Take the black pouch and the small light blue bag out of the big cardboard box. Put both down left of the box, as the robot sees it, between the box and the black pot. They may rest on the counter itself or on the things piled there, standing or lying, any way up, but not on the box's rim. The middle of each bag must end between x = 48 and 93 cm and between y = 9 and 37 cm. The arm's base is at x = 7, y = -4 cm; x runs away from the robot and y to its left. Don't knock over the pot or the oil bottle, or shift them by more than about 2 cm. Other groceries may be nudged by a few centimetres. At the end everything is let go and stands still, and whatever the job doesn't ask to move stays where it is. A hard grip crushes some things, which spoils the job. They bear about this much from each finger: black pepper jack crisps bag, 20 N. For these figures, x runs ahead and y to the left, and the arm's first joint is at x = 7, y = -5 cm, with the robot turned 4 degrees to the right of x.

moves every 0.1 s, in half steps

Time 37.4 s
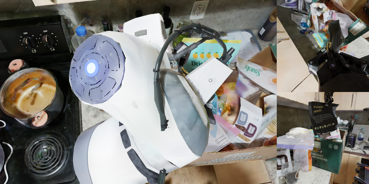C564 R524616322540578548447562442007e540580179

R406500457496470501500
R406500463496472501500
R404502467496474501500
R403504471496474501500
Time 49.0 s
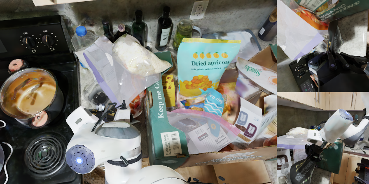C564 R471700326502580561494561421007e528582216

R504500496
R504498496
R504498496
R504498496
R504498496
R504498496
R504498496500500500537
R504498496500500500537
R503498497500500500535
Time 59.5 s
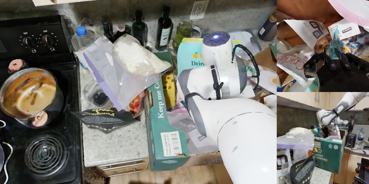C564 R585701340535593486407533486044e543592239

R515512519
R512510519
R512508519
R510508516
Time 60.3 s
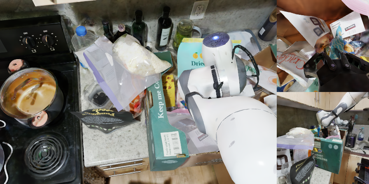C564 R586703342537592488407535486044e543594241

hold
R500498497
R500498494
R500500494
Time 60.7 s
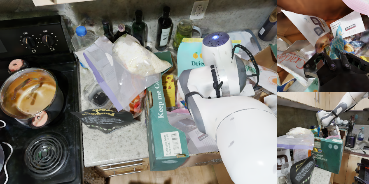C564 R587703343537592488407535485044e543594241

R499500496
R499500496
R499500496
R499500496
R499500496499500501460
R499500496499500501460
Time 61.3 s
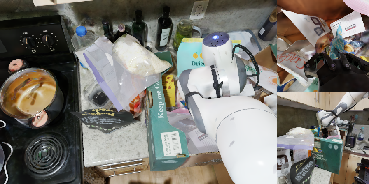C564 R587703343537592488408535485036e543594241

R499500496499500501460
R499500496499500501469
R499500496499500501479
R499500496499500501488
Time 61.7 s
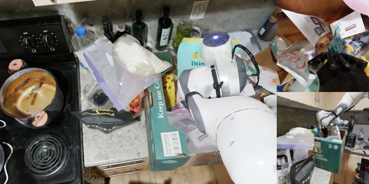C564 R587703343537592488408535484008e543594241

R499500496499500501492
R499500496499502501493
R499500496499502501493
R497500497499502501494
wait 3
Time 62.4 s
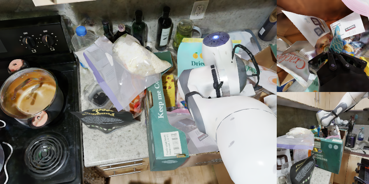C564 R586703342536592487407534485006e543594241

hold
hold
hold
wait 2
R493476504503498500494
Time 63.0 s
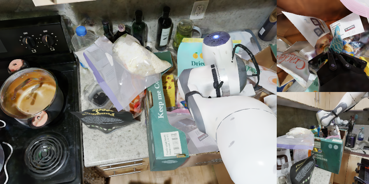C564 R586703342536592487407534485006e543594241

R486452508506498500494
R479420512510498499494
R471394516513498499494
R466380516514500500494
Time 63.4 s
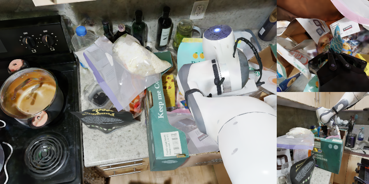C564 R584693343536593490407535486006e543591238

R463376516514500500494
R459374515515496505495
R457372516515494510495
R456368512514492514495
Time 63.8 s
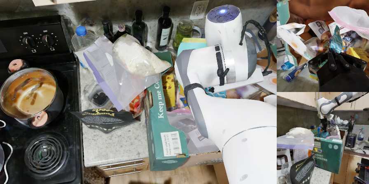C564 R578675345533594496406532487006e541587230

R456364509514492517495
R456362501511496517495
R453364492511502517495
R451374478508516517495
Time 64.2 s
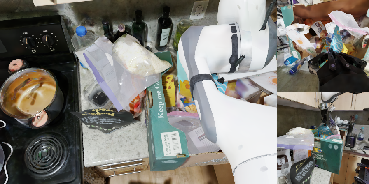C564 R572655344524597500404523488005e541584224

R450380468507528516495
R450388459505538514495
R449392455504546513495
R464426471503536509495
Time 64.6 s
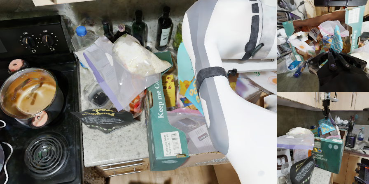C564 R564638336515599498401515503005e541582219

R479458490504524504495
R493486507503514500495
R498500513504510499495
R500502514503508497495
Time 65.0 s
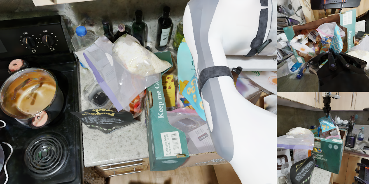C564 R562634333513599497401513509005e540582217

R501502516503508497495
R501502516503506497495
R503500514
R504498513
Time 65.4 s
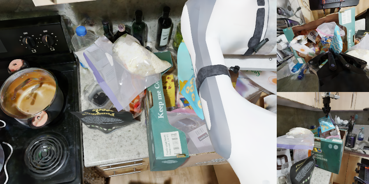C564 R562634334513599497402513512005e540582218

R507498510
R507498507
R507498502
R506498500
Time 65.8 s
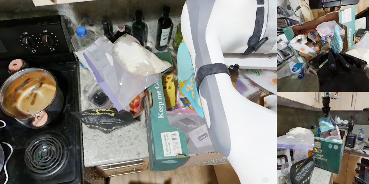C564 R562634336513599498402513512005e540582218

R504500499
R504500499
hold
hold
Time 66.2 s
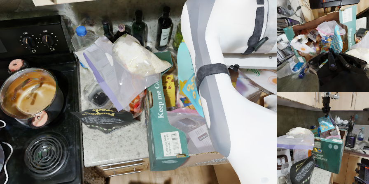C564 R562634336514599498402514512005e540582218

hold
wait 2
R475500483503508506495
R450500465504518510495
R439502456505520514495
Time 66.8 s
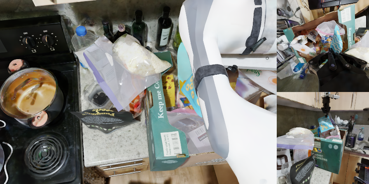C564 R560634335514599498402514516005e540582217

R421500440507524519495
R414500430507528521495
R408500425508532523495
R404504420508532523495
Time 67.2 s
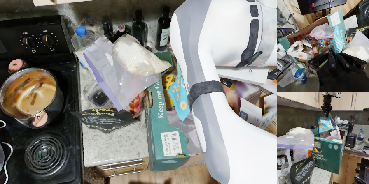C564 R550633329506600499405506529005e540580210

R401508420508532523495
R400510419508532523495
R422510433507524519495
R425512433505524517495
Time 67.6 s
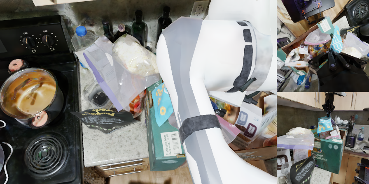C564 R538634321498600502409497542005e539579199

R421514432505524517495
R410518429507528519495
R425516439505522514495
R424518435507522513495
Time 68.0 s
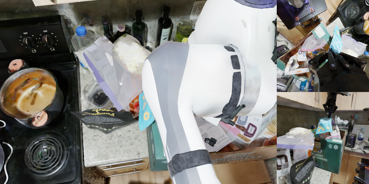C564 R529635314493600505415491551005e539579191

R421520432507524513495
R412522429507528516495
R429520438505522511495
R428522436505522511495
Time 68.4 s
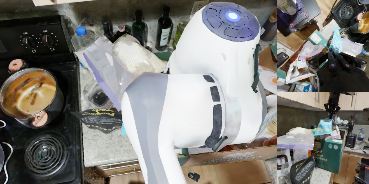C564 R518637308490599509421486560005e539579182

R425524436505524511495
R415528432507526513495
R432526441505520511495
R432528438504522510495
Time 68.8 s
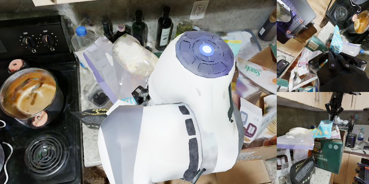C564 R508639301487598513428481566005e538581174

R431528436505524511495
R419532433505526511495
R436528442504522510495
R439538442504524510495
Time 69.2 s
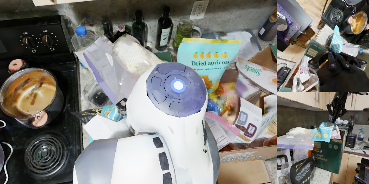C564 R498642295485597517435477573005e538583167

R439548445505528511495
R433558442507530513495
R447552451505524511495
R460564455504518507495
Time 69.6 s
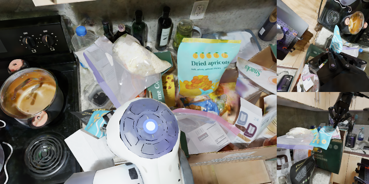C564 R489647289482596521444472578005e537586161

R470578463503512506495
R470592465501510504495
R478578471500508503495
R485584478499508501495
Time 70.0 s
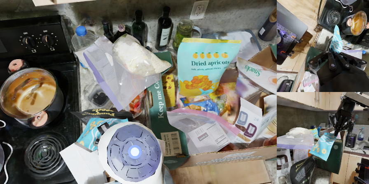C564 R484658286482596523446471579005e537587158

R492588483498506504495
R493602487498506504495
R495586489497506503495
R495592491
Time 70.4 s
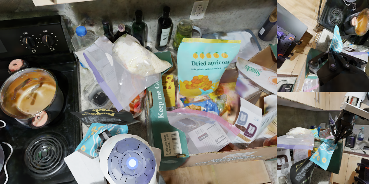C564 R484669285482596523447471579005e537586159

R493594493
R493606493
R496590493
R496592493
